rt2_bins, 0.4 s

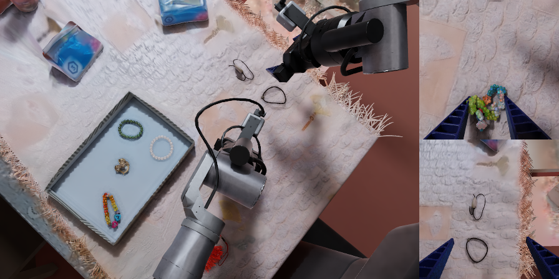R 391 -369 149, 54 0 -84, 0 -100 0, 103. L 324 -155 13, 9 -43 -90, -98 -22 1, 49. Camera 284 27 861, 14 -17 -97, -76 -65 0

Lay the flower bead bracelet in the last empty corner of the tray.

0 128 128 128 128 128 128 0 128 127 128 127 128 128 236
